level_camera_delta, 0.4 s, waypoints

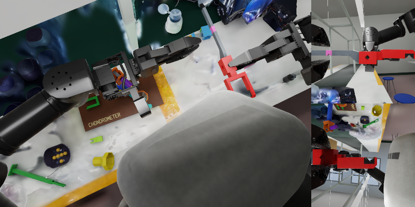R 195 508 204, -93 3 -38, 0 -100 -8, 30. L 105 493 259, 93 -3 36, 0 100 8, 24. Camera 873, 0 98 20, 100 0 0

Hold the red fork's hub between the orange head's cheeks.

R500500500500500500470 L462531452477507465501
